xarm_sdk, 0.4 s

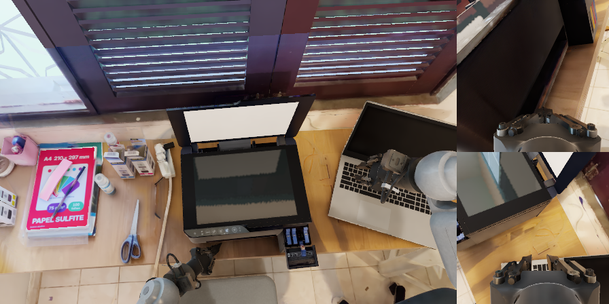R 459 -428 298, 37 18 -91, 86 -43 27, 27. L 340 -41 27, 56 -59 -58, -83 -39 -40, 0. Camera 136 -53 1203, 41 -3 -91, -7 -100 0
right.set_servo_cartesian([459.3, -428.5, 297.9, 163.5, -18.2, 68.7])
right.set_gripper_position(257)
left.set_servo_cartesian([340.0, -40.6, 27.3, -145.2, -45.1, -91.0])
left.set_gripper_position(0)

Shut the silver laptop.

right.set_servo_cartesian([534.3, -512.5, 290.8, 159.2, -15.1, 66.4])
right.set_gripper_position(0)
left.set_servo_cartesian([305.4, 26.5, 74.3, -147.4, -46.6, -88.0])
left.set_gripper_position(387)
